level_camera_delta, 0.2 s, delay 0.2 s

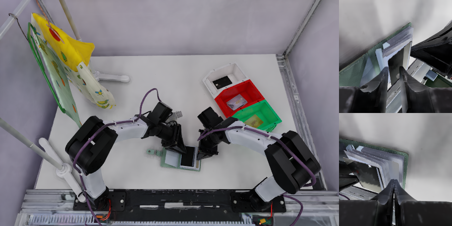R 92 947 309, -35 94 2, 92 35 -15, 0. L 25 936 333, 71 69 -11, 68 -72 -12, 17. Camera 972, -3 88 48, 100 3 0

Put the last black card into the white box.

R507504503503499497500 L500494496498501492501
